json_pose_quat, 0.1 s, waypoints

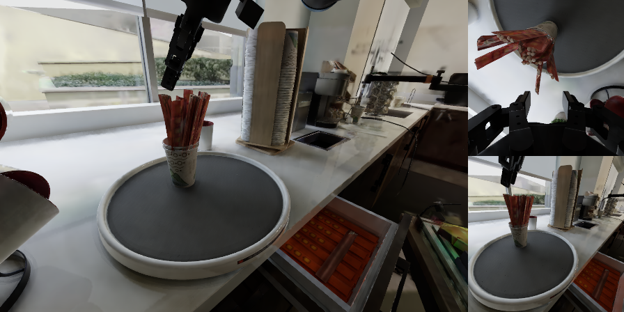R 687 182 300, 54 1 -84, -48 82 -30, 42. Camera 427 456 309, 40 -82 -41, -89 -45 4
{"arm": {"position": [0.687, 0.182, 0.300], "rotation": [0.267, -0.285, 0.917, -0.080], "gripper": 0.042}}

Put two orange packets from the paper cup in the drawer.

{"arm": {"position": [0.689, 0.165, 0.257], "rotation": [0.383, -0.294, 0.875, -0.045]}}
